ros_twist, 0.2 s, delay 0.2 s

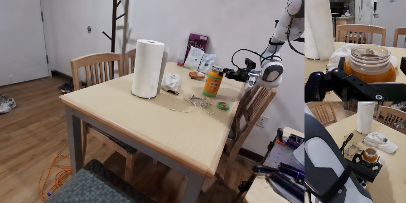R 561 -238 160, 85 52 -2, 52 -85 0, 88. Camera 137 826 408, 58 -69 -43, -71 -69 14

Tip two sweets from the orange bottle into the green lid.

twist: {linear: {x: -0.072, y: -0.115, z: 0.002}, angular: {x: 0.01, y: 0.02, z: -0.01}}
gripper: {position: 0.088}
